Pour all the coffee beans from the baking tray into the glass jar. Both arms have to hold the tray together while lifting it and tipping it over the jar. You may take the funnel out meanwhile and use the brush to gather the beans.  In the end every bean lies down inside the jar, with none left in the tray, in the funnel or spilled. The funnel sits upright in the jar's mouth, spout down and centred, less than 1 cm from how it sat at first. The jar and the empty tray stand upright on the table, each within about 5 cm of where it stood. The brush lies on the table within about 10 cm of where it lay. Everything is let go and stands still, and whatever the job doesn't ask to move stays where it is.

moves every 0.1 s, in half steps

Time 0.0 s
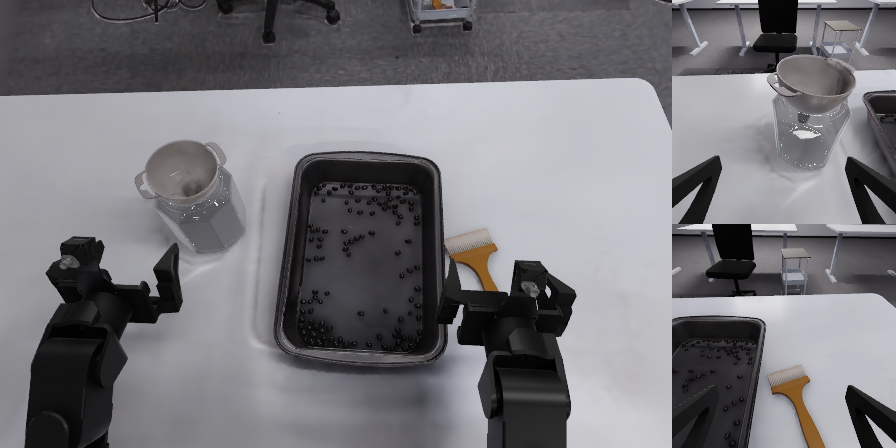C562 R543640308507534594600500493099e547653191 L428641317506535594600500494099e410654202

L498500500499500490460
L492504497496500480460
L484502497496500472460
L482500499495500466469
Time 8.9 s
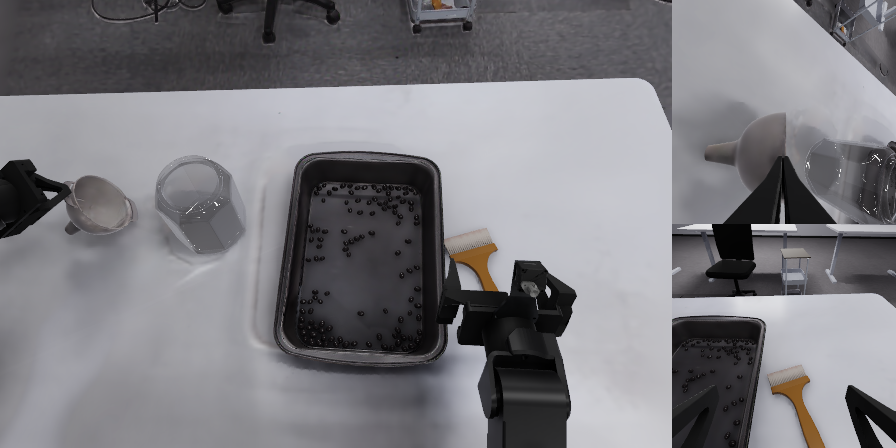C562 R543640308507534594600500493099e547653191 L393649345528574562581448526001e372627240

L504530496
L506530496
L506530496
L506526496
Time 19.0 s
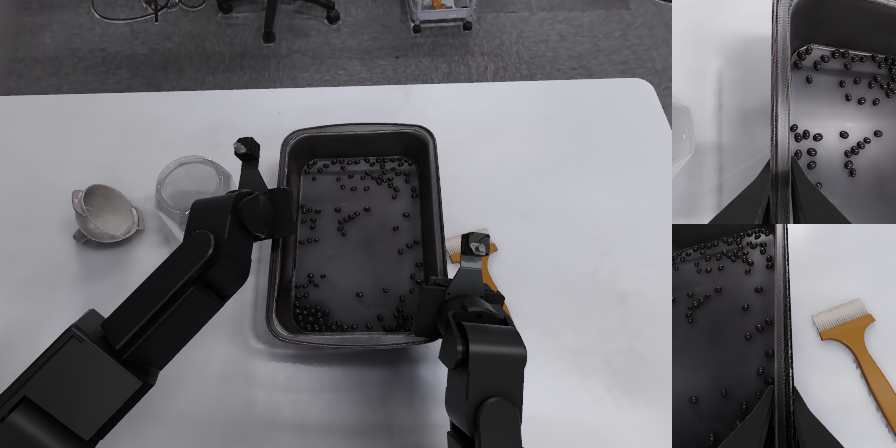C562 R528655310491570571599517496012e543653205 L474658340530581550595468495012e407629263

R467364587525482486490 L459374560523486486490
R461372587523482486490 L452384558521486486490
R453378590523482486490 L447390560521486486490e483480513
R447380591521480486490 L441392561521484488490e483480513
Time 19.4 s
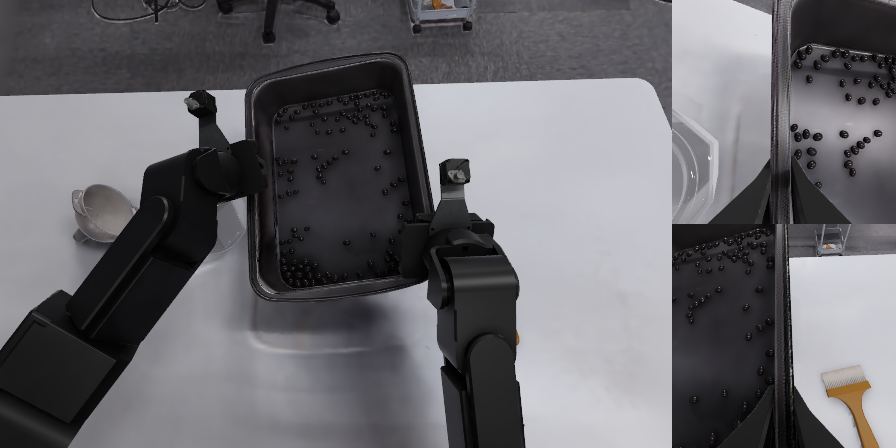C562 R522636325489564576599508508012e544648225 L466642349532573560591459502012e404626266

R441388587521482488490 L435396559521484490490
R437388589523482488490 L429398562523484490490
R434410578519484492490e491450593 L428416556519486492490
R437426569516484495490e492452581 L432434548516486495490
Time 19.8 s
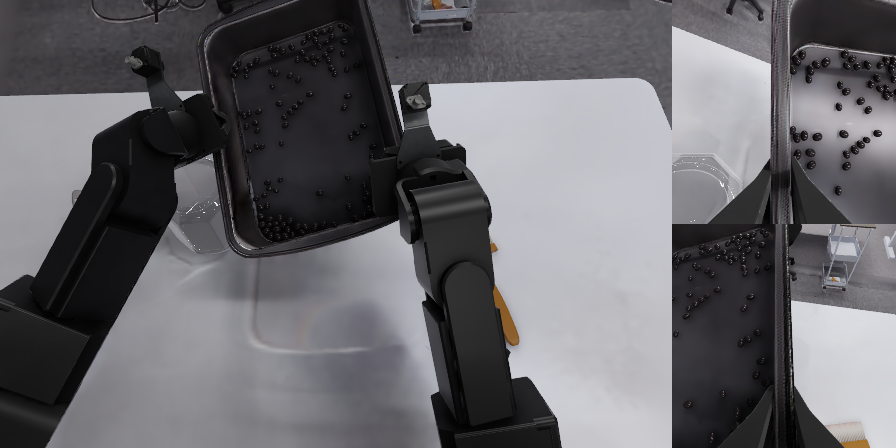C562 R513621340486556581598499518012e544641241 L455628359530564571588453506012e402624267

R447438562514486495490 L441446543514488495490
R461452543510490495490 L458460531510492497490
R456456546510490497490 L453460534512490497490
R448456556512486497490 L445460541514488497490
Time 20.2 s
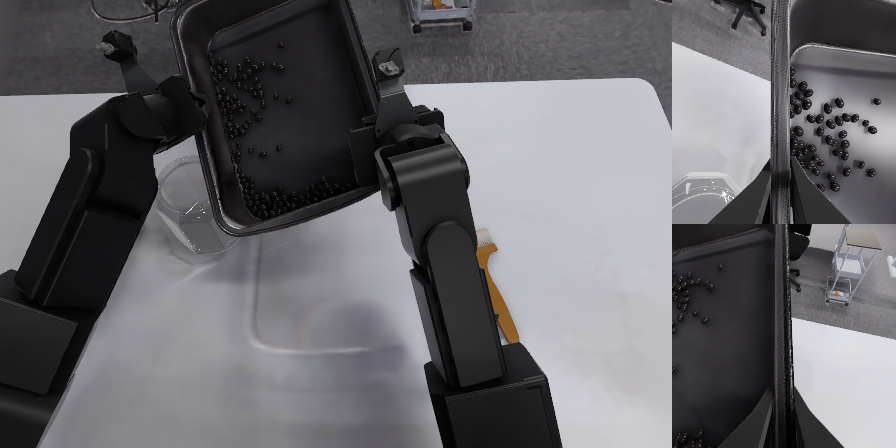C562 R507617348483553583597494524012e544635249 L448625364528560575586449508012e400623267

R437450569514484495490 L433460545514486495490
R450456550510488497490 L449462536510490499490
R452460546510488497490e492456549 L449466534510488499490
R448462556512488497490e492452551 L445466541514488499490
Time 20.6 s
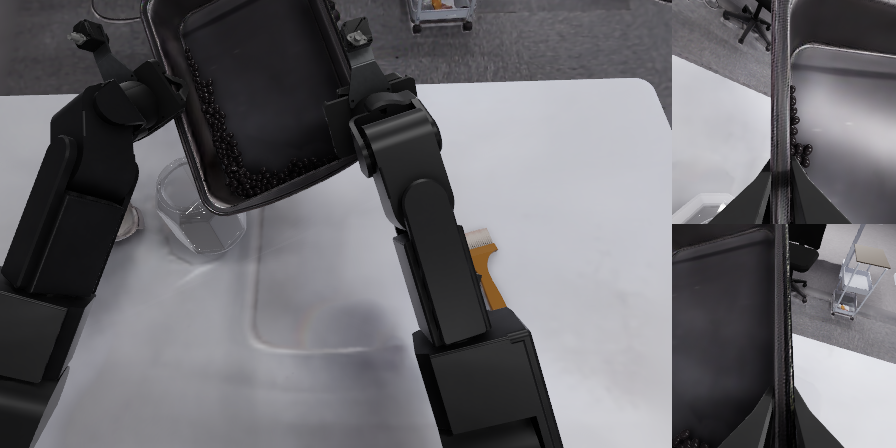C562 R500615358478549584595491530012e542629257 L440624370524555580584447512012e399622268

R439454565514484495490 L439466545514486495490
R454458546510488497490 L454466532510490499490e499490508
R451462544510488497490 L450468530510490499490
R446466554512486497490 L447470536514486497490
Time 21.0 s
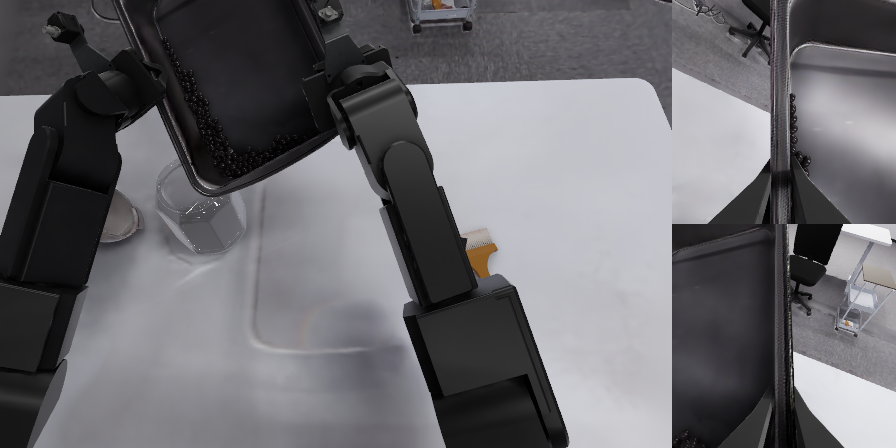C562 R493613368473545585592486536012e540622264 L433622376520550584582444514012e399621268

R439460563512484495490 L437474541512484495490
R433464560512484497490 L433474540514482497490
R431466560514482497490e476424554 L433474536516482497490
R445470541510486497490e485436541 L448478522512486497490
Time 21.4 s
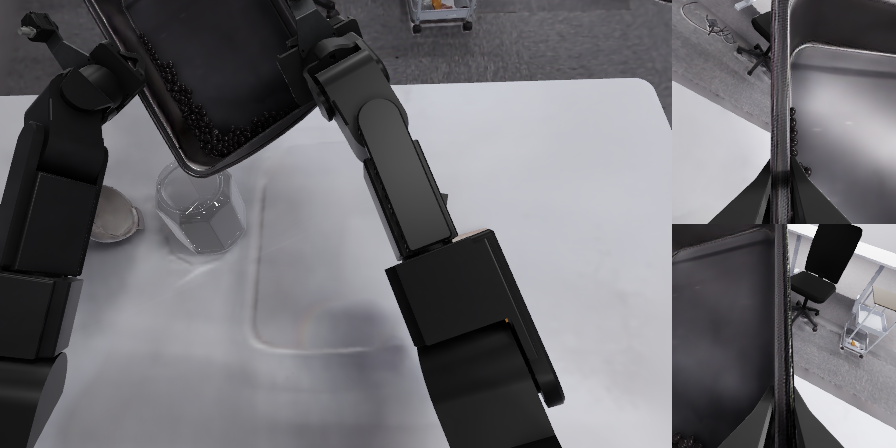C562 R483612379466540585588482544012e537612272 L423623382512543589578441518012e399621268

R450468530512488495490 L455482516512488497490
R452470526516488495490 L457478513516488499490
R453468514516488495490 L460488505516490497490
R460472499516492495490 L468492499516492495490
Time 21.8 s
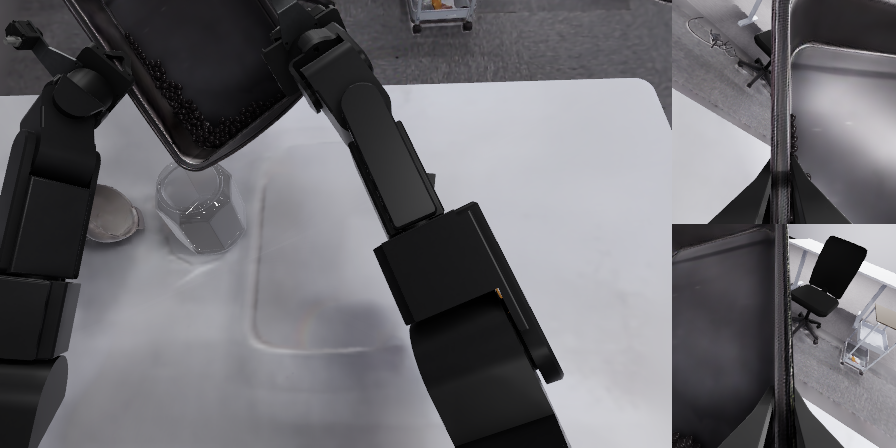C562 R479611383462534586585477547012e536607275 L418622383508537593576438518012e399623267

R471472490518496495490 L478488496516496497490
R475468484520496496490 L481482493518496497490
R476466480520496496490e510506495 L483476491518498499490
R478460480518496497490e512502497 L489470491518498499490
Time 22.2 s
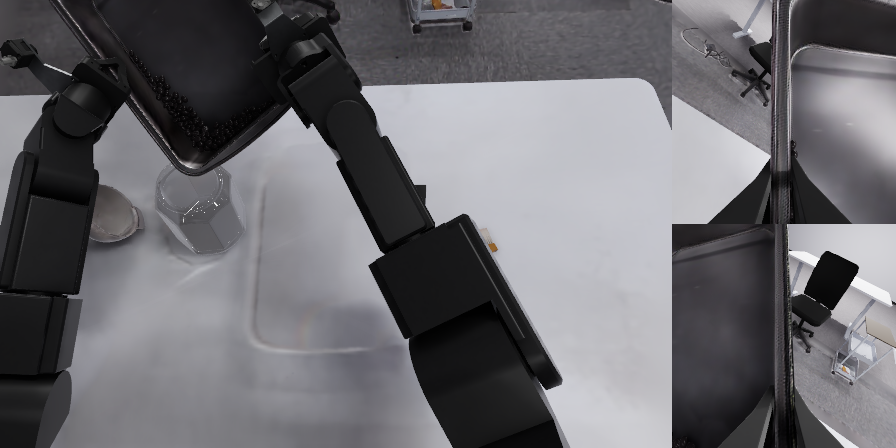C562 R476610380463528589584469545012e536609274 L416624382507527596574434513012e399627262

R480458480520494496490 L493470491518500499490
R482458479520496498490 L493468491518500497490
R482460477520496496490 L493470491518500497490
R482460477520496496490 L493468491518500497490
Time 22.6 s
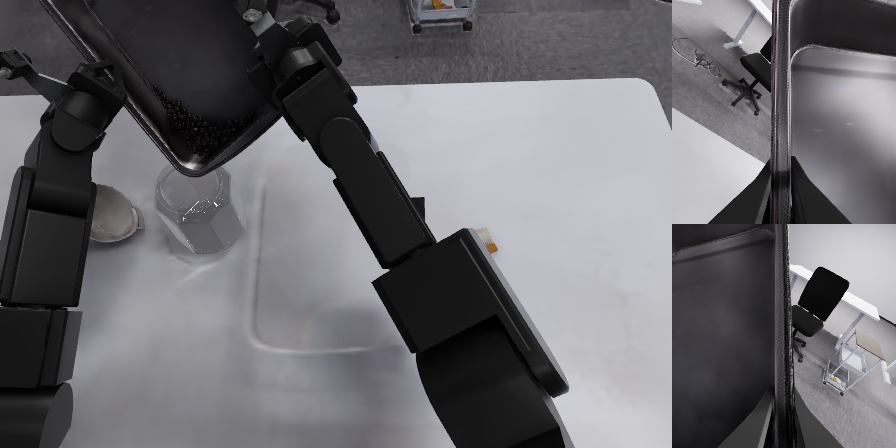C562 R475607378464520591583463542012e537611272 L415622381508517598572431507012e399630259

R484462477520496496490 L493470489518500497490
R484462477520496496490 L493470489518500499490
R489468483514496499490e512496501 L495472492512500499490
R489470485512496499490e514492503 L496474494512500499490
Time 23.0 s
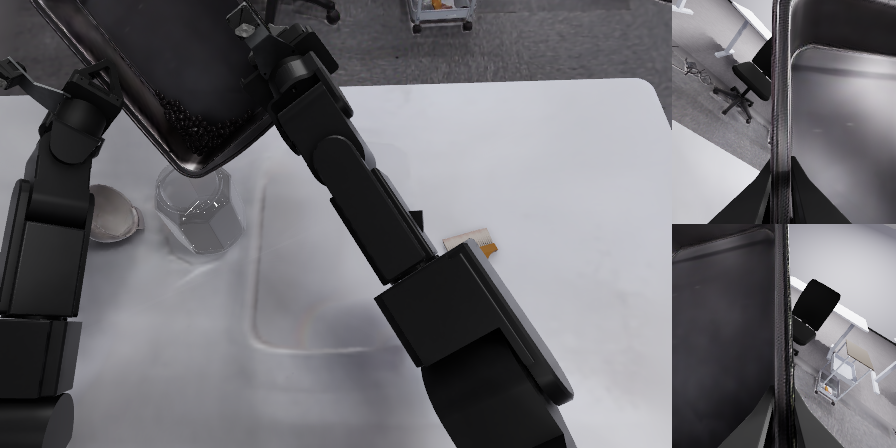C562 R474605375464513592582458538012e539613271 L415621379508510599571430501012e398632257

R489468485514496497490 L496472494514500499490
R487468485514496497490 L492474495512498499490
R487470483514496497490 L493476493512500499490
R488470481514496497490 L493474491514500499490
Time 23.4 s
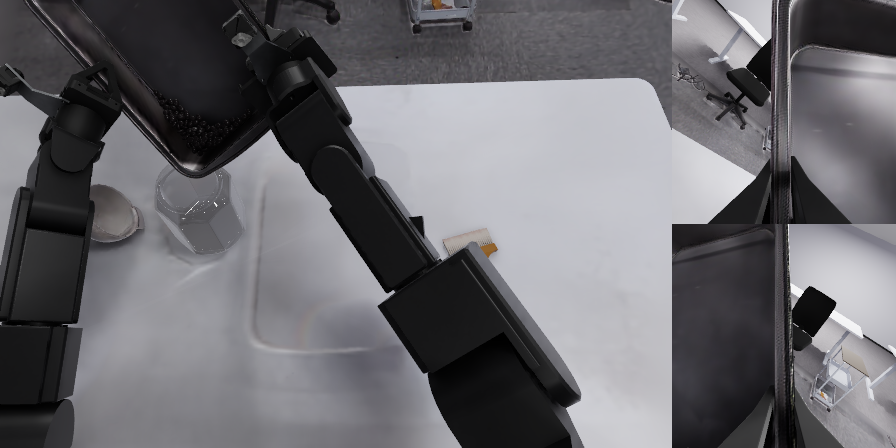C562 R473604373464509593582455536012e540613270 L414620378508504600570429497012e398633255

R489470483514496497490 L491476493512500499490
R491474487510496499490 L496476496508500499490
R491476493508498499490 L496478498e506502500
R491478493506498500490 L496478498
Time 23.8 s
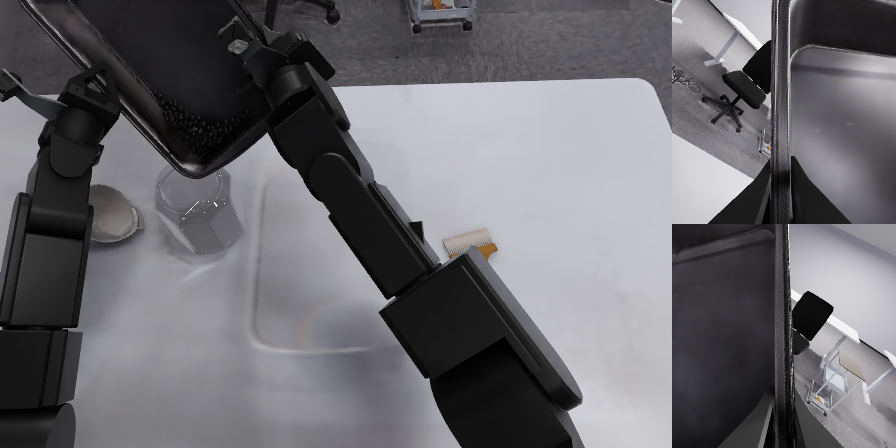C562 R473603372464507593581453535012e541614270 L414620377509501600569428495012e398634254

R492478495506496500490 L494478498
R494478495506496500490 L496478498
R494480495 L498480498
R496480496 L500486500
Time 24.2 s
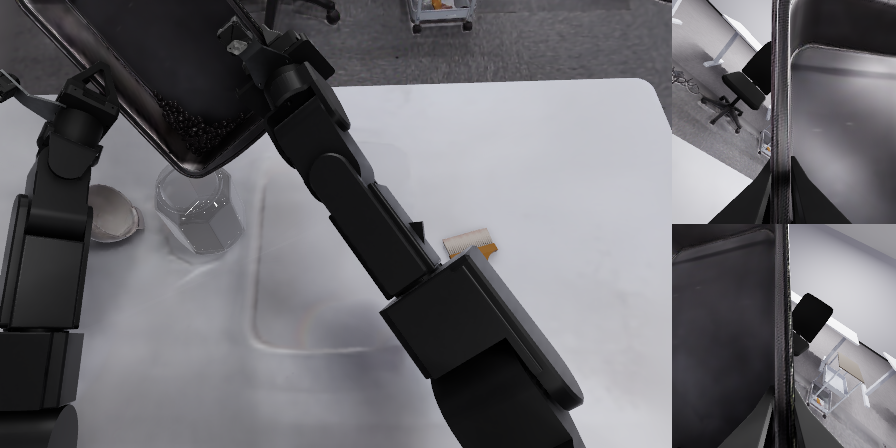C562 R472602371463506593581453535012e541614270 L414619377508500600569428494012e399634254

R494484496 L498490500
R494488498 L498494500
R496490498 L498494502
R496494498 L500496502
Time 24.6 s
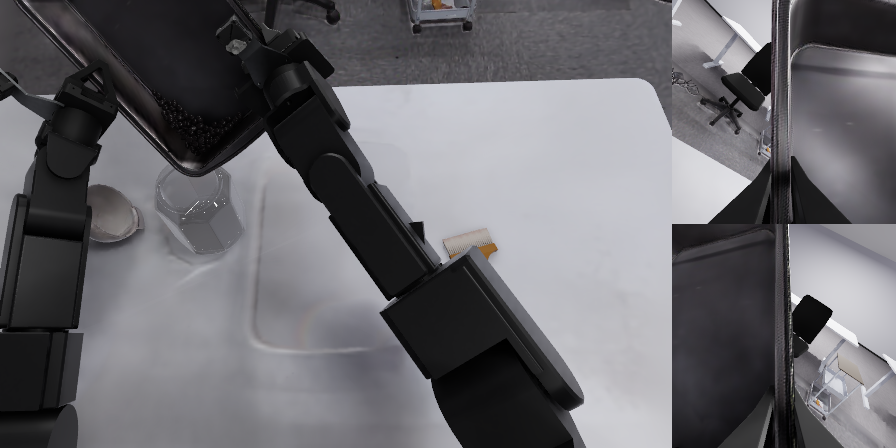C562 R472602371463505593581453535012e541614270 L413619377508500600569428494012e399634254

R496494498
R493490491506500500490 L498494498506500500490
R491488485510500497490 L496492494510500497490
R490490481512500497490 L495498490510500497490
R490500479510500497490 L495508488510500497490
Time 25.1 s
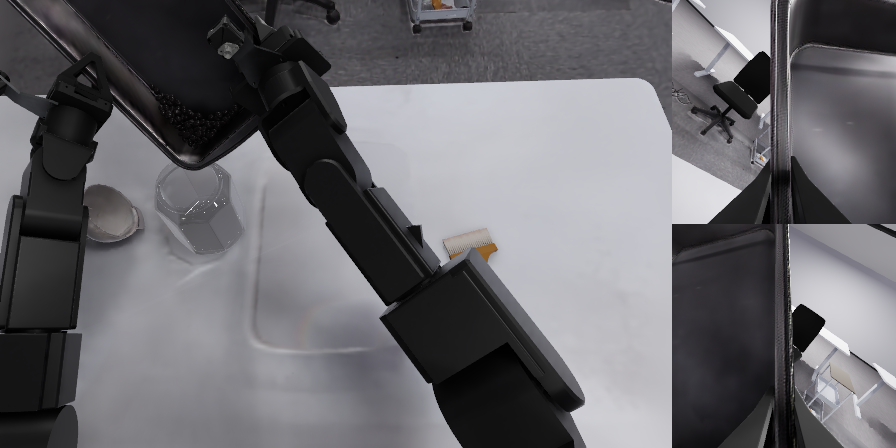C562 R471597369463498593580448531012e541615269 L413615376508491599569428488012e399635253

R490506481508498497490 L495508488508500495490
R489508483506498498490 L495512490506500496490
R493506485506500498490 L499514490504500498490
R495502486506500498490 L499510492504500498490
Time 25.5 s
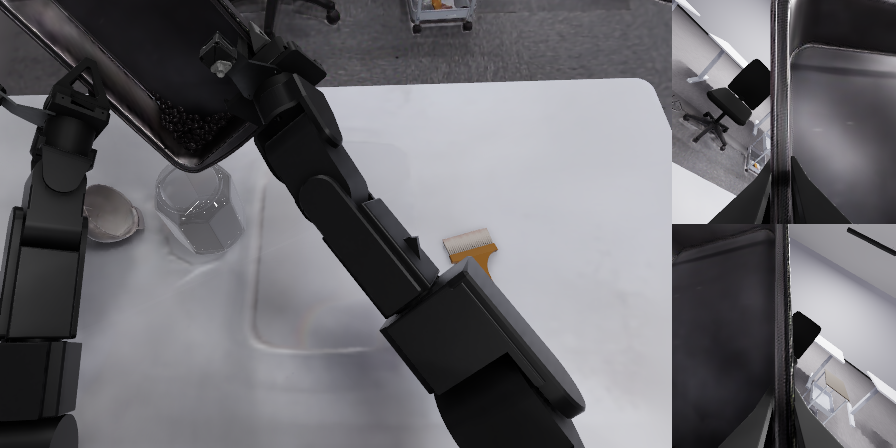C562 R470597366462494592579445528012e542616268 L412615374507485599567428484012e399636251

R495504488506500498490 L502512494504500498490
R495504488506500500490 L500512494504500498490
R495506488504500500490 L500514494504502498490
R495508488504502498490 L500518494502502498490
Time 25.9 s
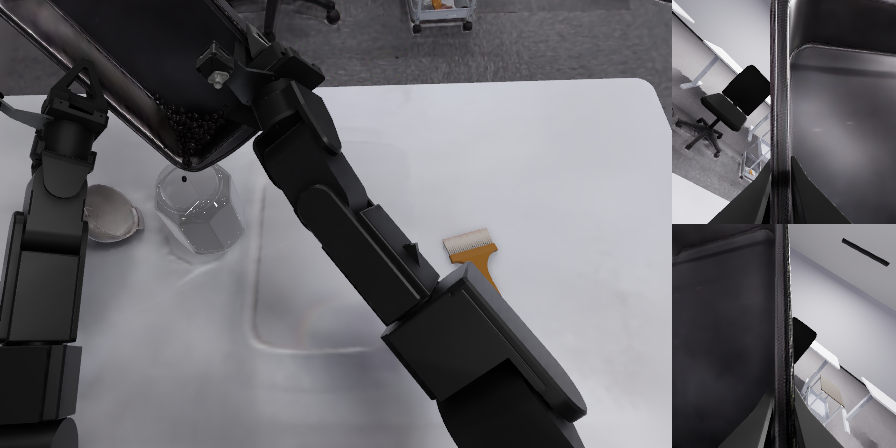C562 R470595364462489592578443526012e542617267 L411614373507480598567428480012e399637250

R495508488504500498490 L500518494502500498490
R495506488504500498490 L502516494502500496490
R495506486504500498490 L502516494502502496490
R495508486506500498490 L500516494502500498490
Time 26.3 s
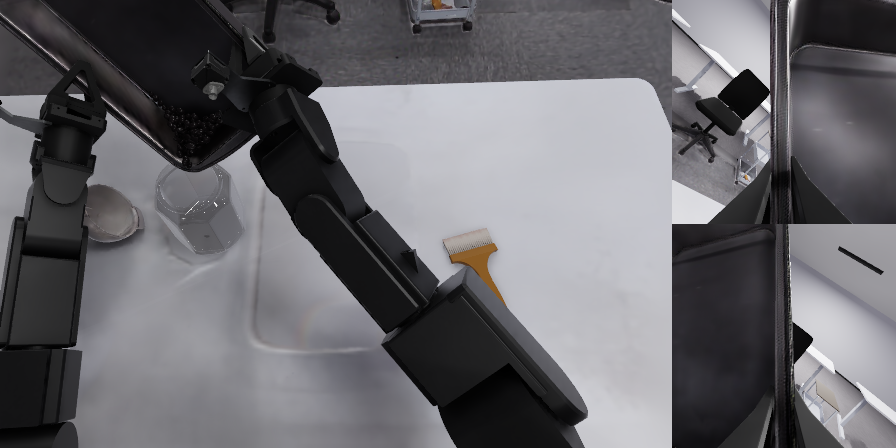C562 R469594362462486591578441523012e542618267 L411613371507476597566428477012e398637249

R497510488506500500490 L500518494502500498490
R497510488504500498490 L500518494502502498490
R497508488504502498490e506500500 L500518494502502498490
R495506488504500498490 L500516494502500498490
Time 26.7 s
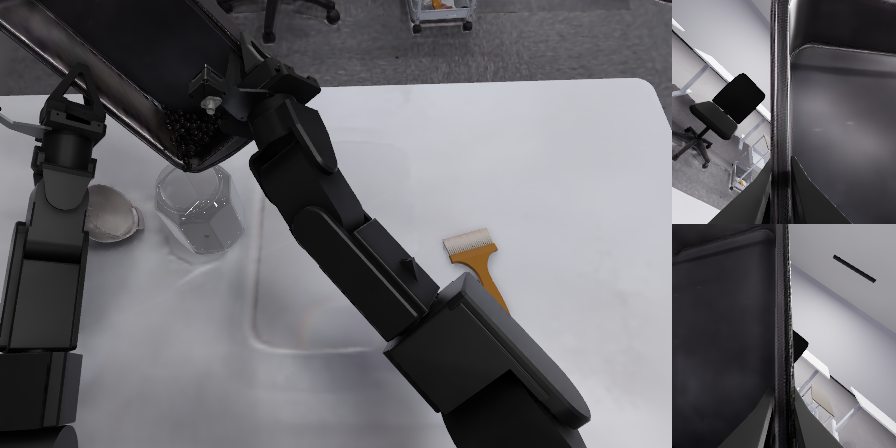C562 R469594359462482591577440520012e543619266 L411613370507472596565429474012e398638248

R495506490504500498490 L500516494502500496490
R495504490504500498490 L500514494504500496490
R495504488506500498490 L500512494504500498490
R497510488504500500490 L500518494502502498490
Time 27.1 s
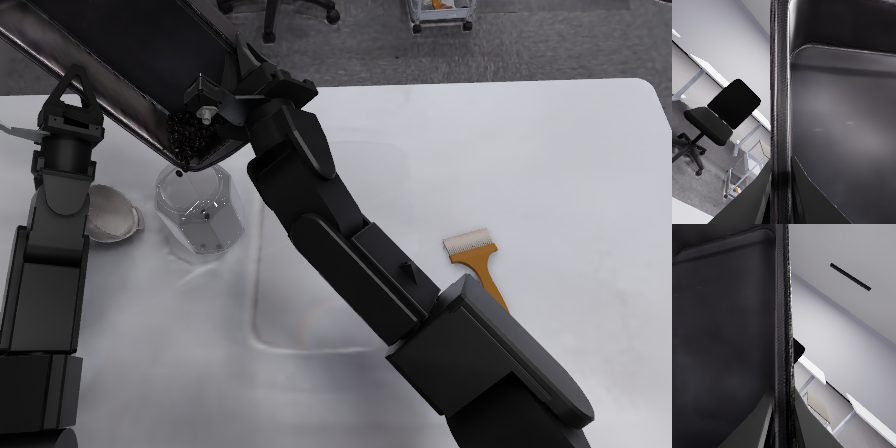C562 R468593358462478590576438518012e544619266 L410612369506467594564429471012e398638247

R497512488504502500490 L498520494502502498490
R497510488504502498490 L498518494502500498490
R495508488504500498490 L502516494502500498490
R497506488506500498490 L502514494504500498490
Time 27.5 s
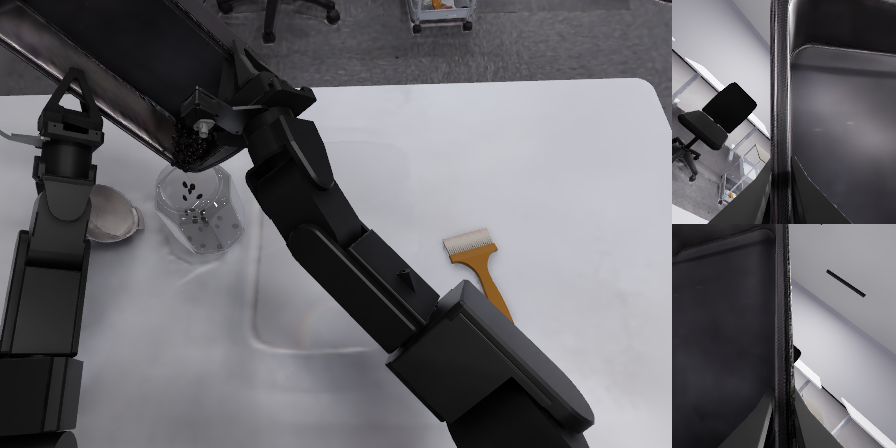C562 R467593355462475589575436514012e544620265 L410612367506463593563430468012e398639247

R497508488 L500516494504502496490
R497512490504500500490 L500520494
R495512488504500500490 L498520494502500498490
R495512488504500498490 L500516494504500498490
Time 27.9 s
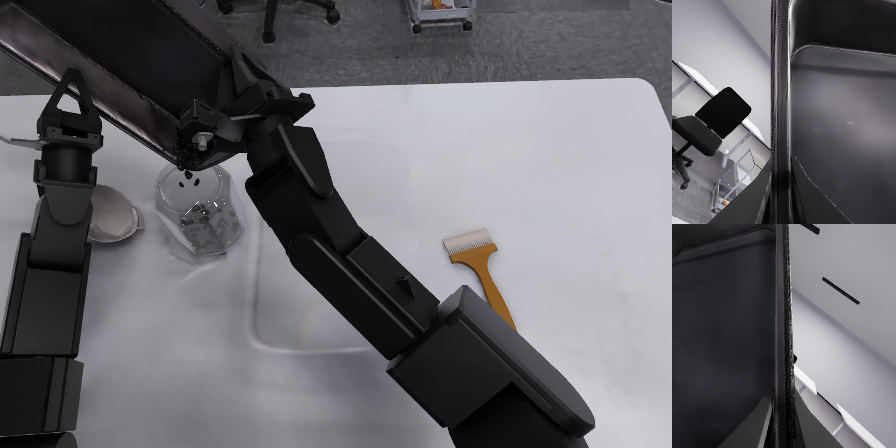C562 R467592353461471588575435512012e544621264 L410611366506459591562430464012e398639246

R495510488504502498490 L500518494
R497510488504502500490 L500518494502502498490
R495510488504500500490 L499516492504500498490
R495512490504500498490 L500518494502500498490
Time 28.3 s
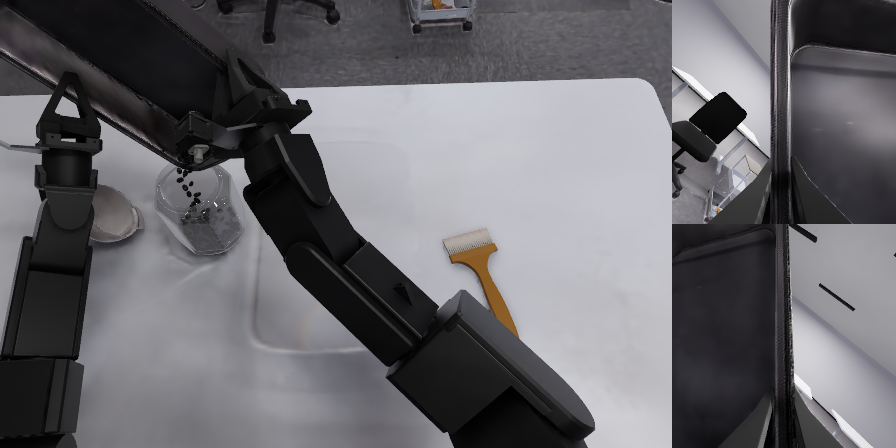C562 R466592351461468586574433509012e544622263 L409611365505455589562431462012e398639246

R497512488 L500516494502502496490
R497512488504502500490 L500518494502502498490
R497512488504500500490 L500520494502500498490
R497514490504500498490 L500520494502500498490
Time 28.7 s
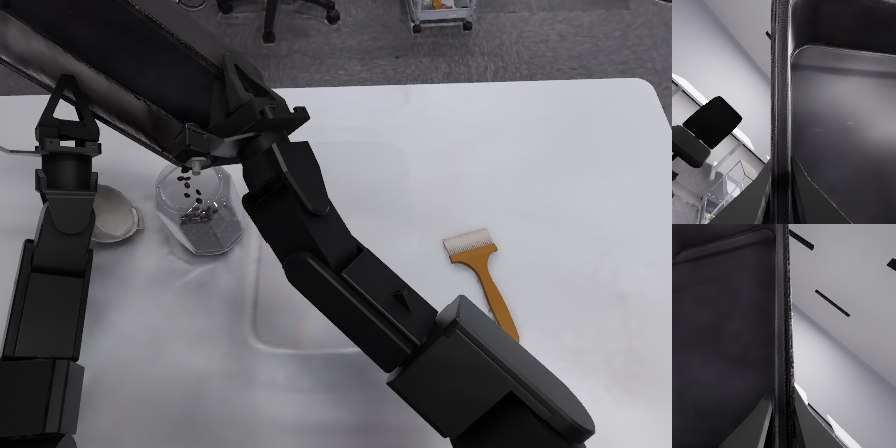C562 R465592349460464585573432506012e544623263 L409611363504450587560432458012e398639246

R497512488504502498490 L499518492504502496490
R497512486506502500490 L499520492504502498490
R497514484508502499490 L499518490506500498490
R494516480508500497490 L499518488508502497490
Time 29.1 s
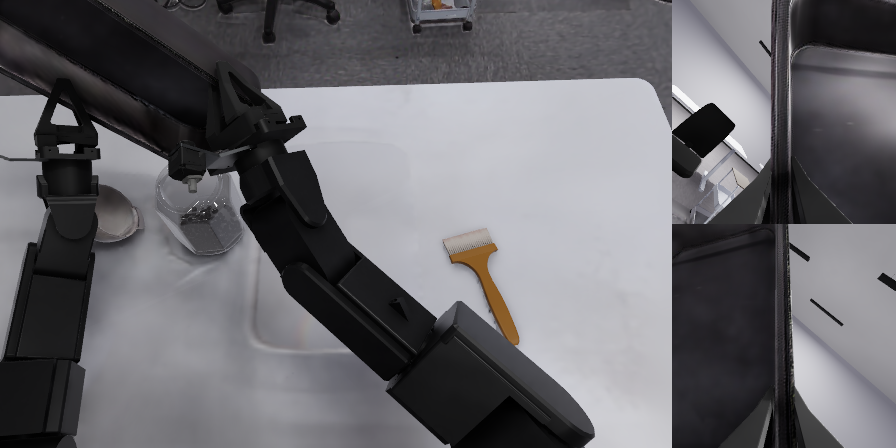C562 R464591345459459582572430501012e544624262 L408610361503444583559434454012e398639245

R494516480508500497490 L501520488506502498490
R497514482508502497490 L501520490506502498490
R497514484506502498490 L499518490504500498490
R497516488504502498490 L501520492502500500490
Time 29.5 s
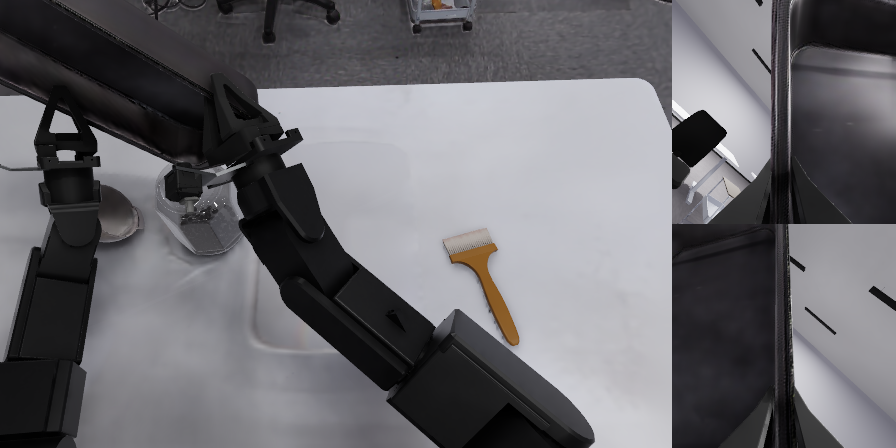C562 R463591341459455579570429496012e545625260 L408610359502439579557436449012e398639245

R497514488506502498490 L501518492504502498490
R497518488506502500490 L501518492504502498490
R499518492 L502520496
R500516500 L502518500
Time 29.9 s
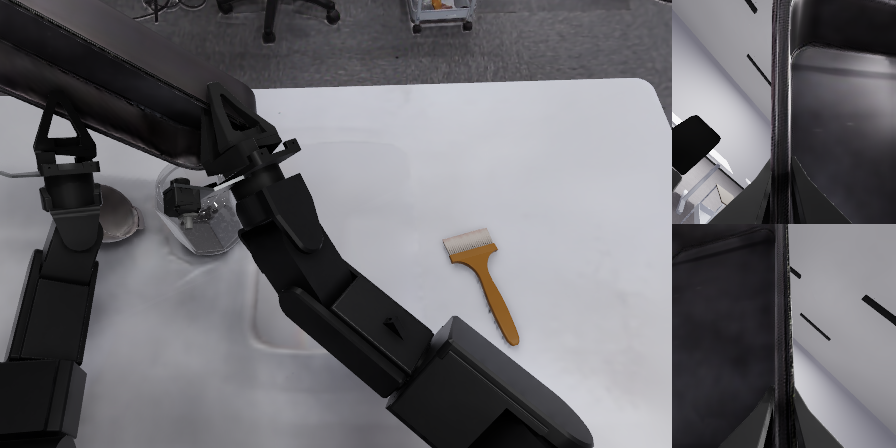C562 R463591339458451577570429493012e544626259 L407610357501435576557437446012e398639245

R500514502 L502516502
R500514502 L502516502
R500514504 L502518502
R500514502 L502516502
R500514502 L502514502
R500512502 L502510500
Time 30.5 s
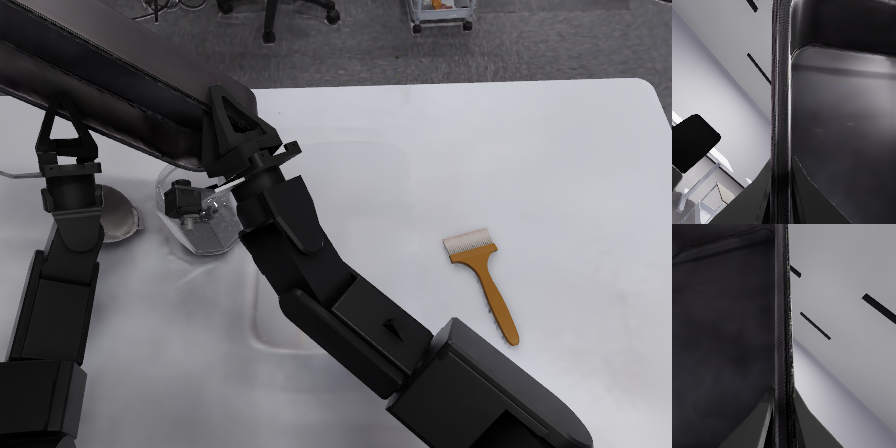C562 R463592339459452577570429493012e544626259 L407611357501436577556437446012e398639245

R498508504 L502506500
R500506502
R500504502
R503490518488500501490 L503488510490500503490
R509476533478500504490 L505476518480500506490
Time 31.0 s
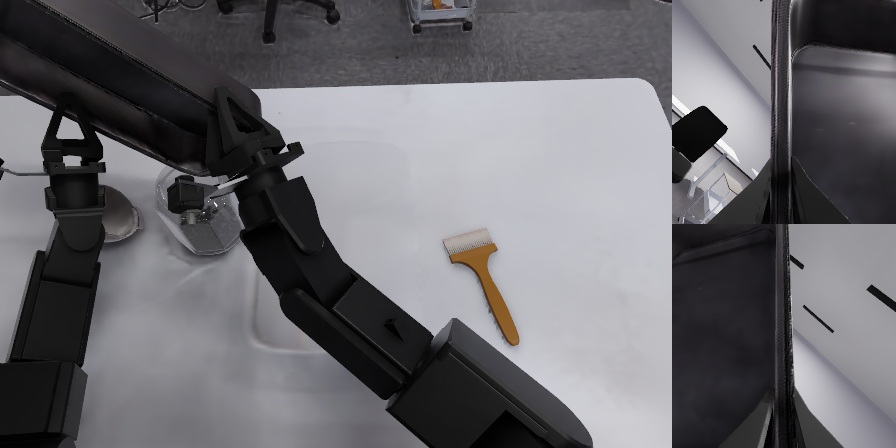C562 R464595342461458582570429497012e545626260 L409615360503444582557433452012e398640245

R512462545475500508490 L506458522477500508490
R510444551475500510490 L506438530477502508490
R518450553473504510490 L513442535477506510490
R522454548473508512490 L517444539477508510490
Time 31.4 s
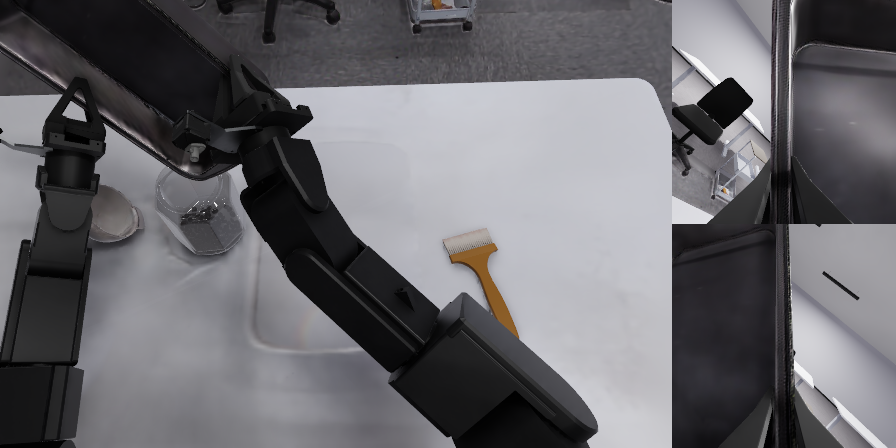C562 R468593352465477591575434512012e545622263 L412614366509467594560427468012e398639245

R533462535471512514490 L525448536477512512490
R536464525473514514490 L530448530479514512490
R545468508475514514490 L541452517479514514490
R552470498475514516490 L549452508479514514490
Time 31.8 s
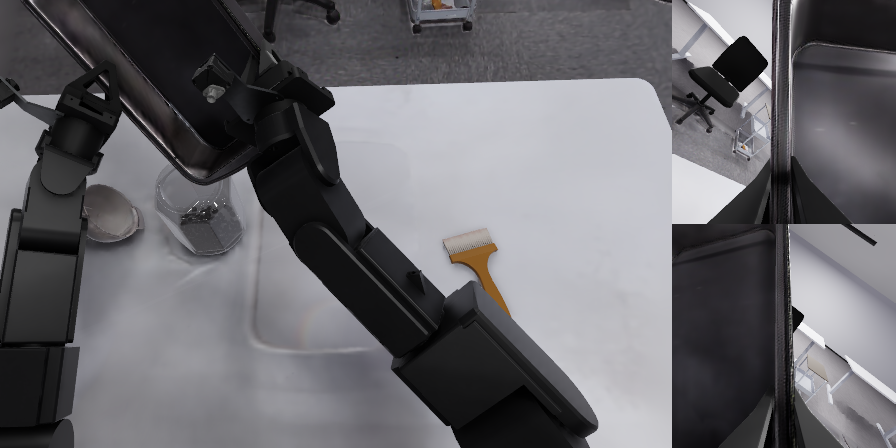C562 R476594356477498597581445518012e545621264 L420614372522492597563425480012e398636251

R563474483477514518490 L560452493483516515490
R568480470477512518490 L571456486483516515490
R550480474487508513490 L553464486493512511490
R546486468489508513490e516520477 L551470482493510509490
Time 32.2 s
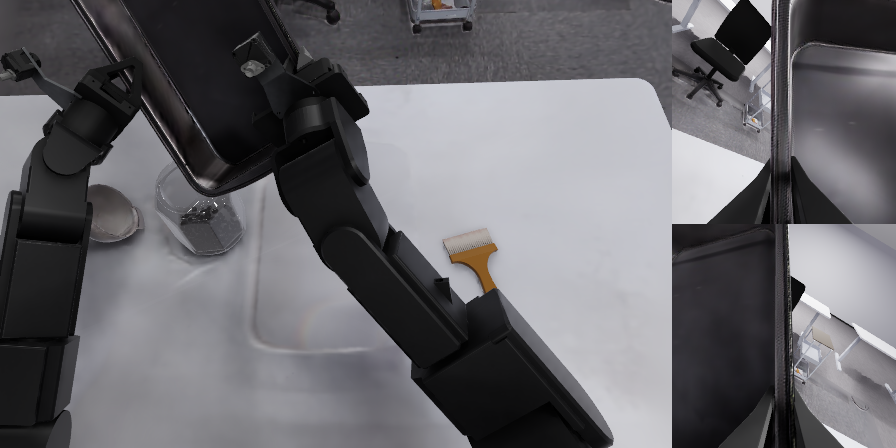C562 R486594352484511598587454519012e549622262 L430612370530507595568428485012e397634254

R553496462483510515490 L554482476485512511490e515498513
R553496464485508515490 L556476477491512513490
R553496464489508513490 L555482480491510509490
R555506459487510515490 L556490475489510511490
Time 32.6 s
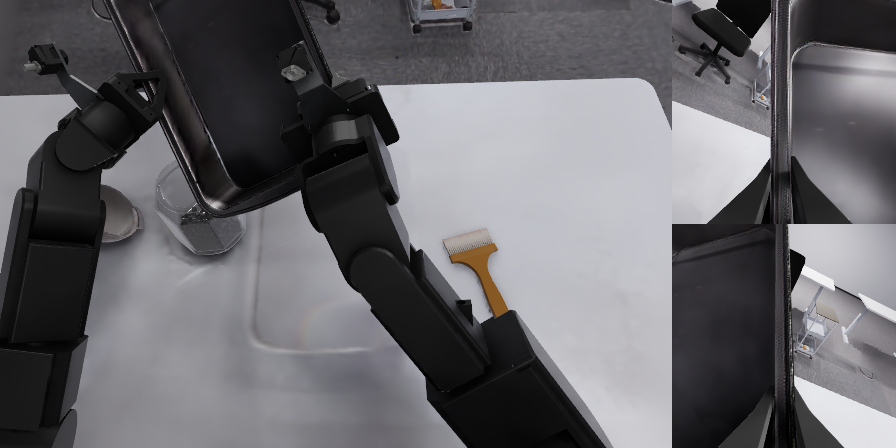C562 R495599345491525596592465518012e552627256 L439615365536525590573433490012e399633255

R559514455485510515490 L560494473489512513490
R557520457485508515490 L560506473489512511490
R553522458489508515490 L556508477491512511490
R551526458489510515490 L554510478489510511490
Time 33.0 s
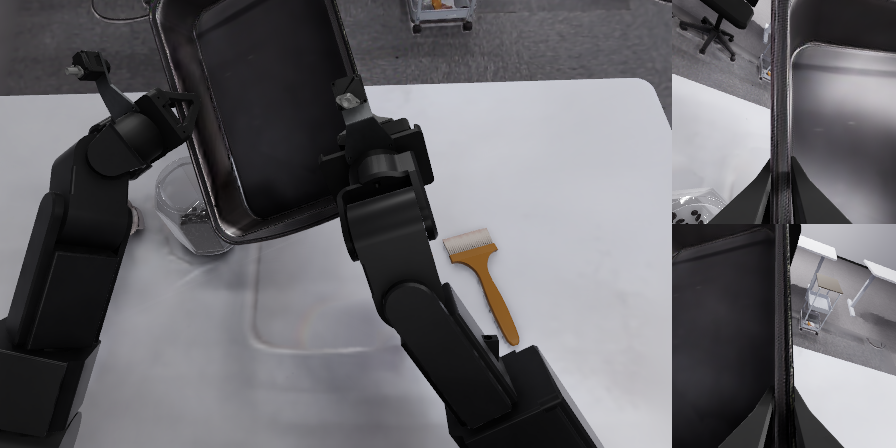C562 R504606338494535593596475515012e555631249 L448620360539537584578438492012e400632257

R536512471493506511490 L539500485495506506490
R536512473495504508490 L539502487496508506490
R537524467493506511490 L541512483495508508490
R547538458491508513490 L550524478491510511490
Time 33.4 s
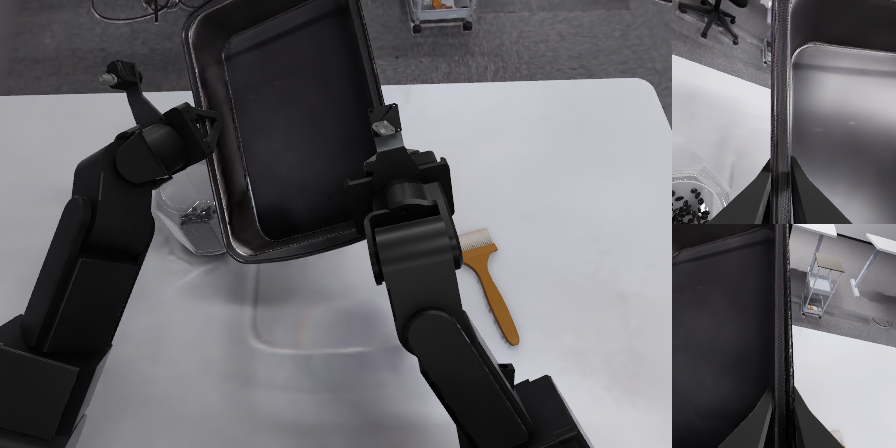C562 R511615331497543590598484511012e558636241 L456626355540548578582443493012e401632258

R534524471493506509490 L539516483495506506490
R532524473493504509490 L535518483494506504490e520508498
R534532469493506511490 L534528479493506509490
R541550457489508511490e509528439 L546538474491508509490
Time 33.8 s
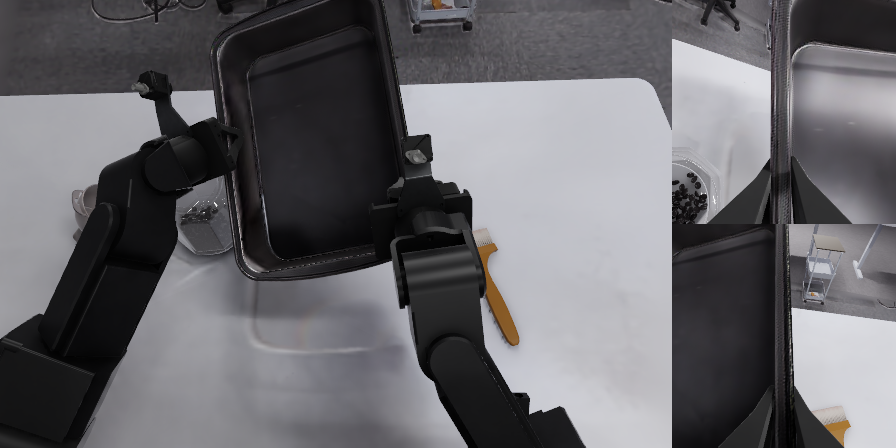C562 R517622326498548588599491508012e560640233 L462631352540555573585448492012e403632258

R529536468491506507490e504520454 L535526483492506505490
R526536472491506509490 L529528484492506505490
R526538470491506511490 L528534480491508509490
R531552457489508513490 L538542473489508511490
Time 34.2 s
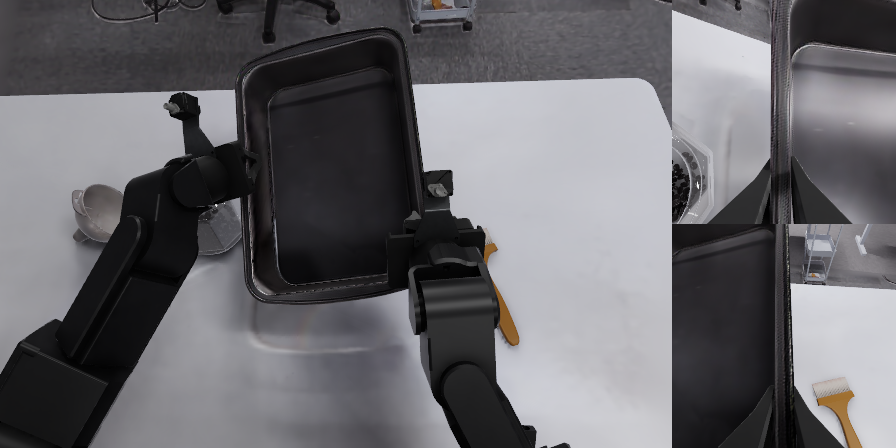C562 R521632319498555583600498504012e560644224 L467640347540563567588453492012e405633258

R526536468493506509490 L531530481493506507490
R524534472493504509490 L529530484493506507490
R524542472491506511490 L527538482491506509490
R525556462489508513490 L532546477489508511490
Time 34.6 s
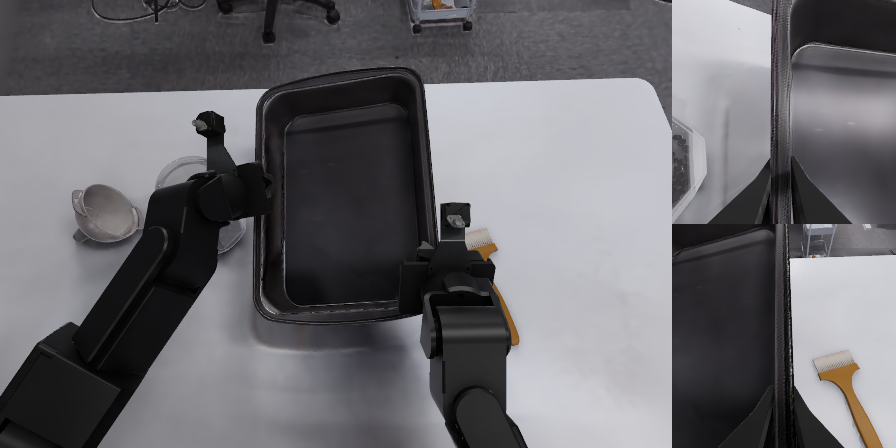C562 R524642313497560580600506499012e561646216 L471647343538570560591459491012e406634258

R520538472491506509490 L527532484493506509490
R518540478491504509490 L521534486493504509490
R519548482491504513490 L517542487491504511490
R518568472487506515490 L525556482487506513490
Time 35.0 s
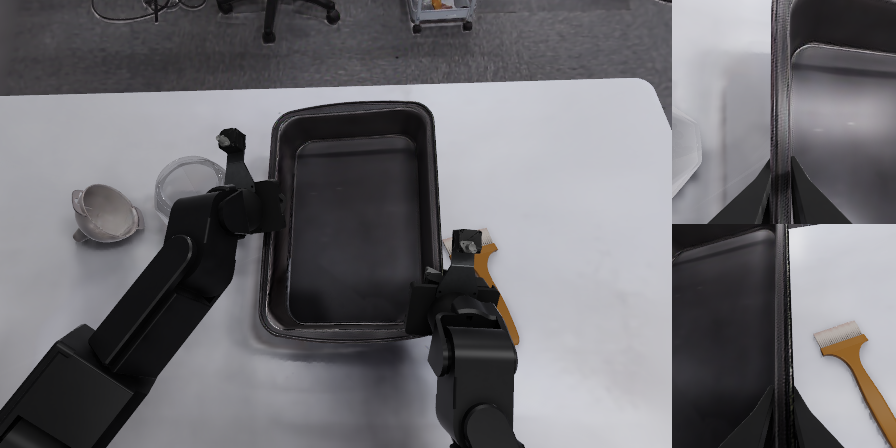C562 R526651309495565576599513496012e560648209 L473654340535576556593464491012e407634258

R516548481491504509490 L521540488491504509490
R513544487491502509490 L515538493493502509490
R511546493493502511490 L510540495493500509490
R513552489491502509490 L513544493491502509490
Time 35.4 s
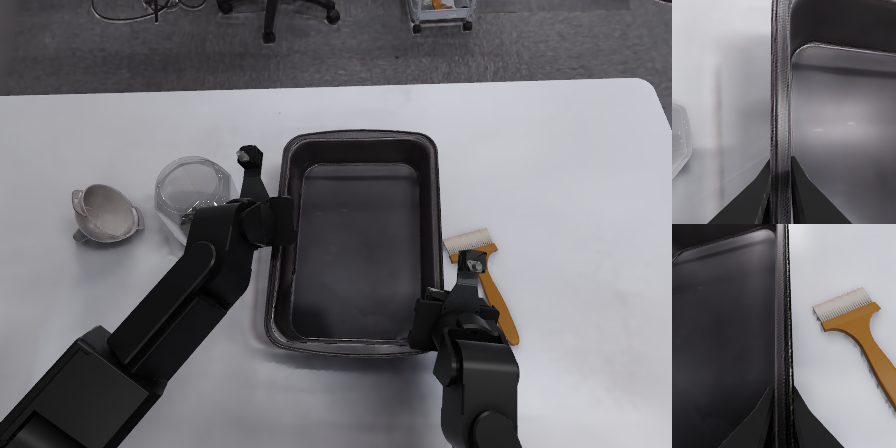C562 R528663305491570571598520493012e560649203 L475665337529582549595471491012e410634259

R511544489493502507490 L514536495493502509490
R508528495496502506490 L510522499496502506490e520506498
R508522497 L508518501e518506497
R506518502498500502490 L506518502498500500490
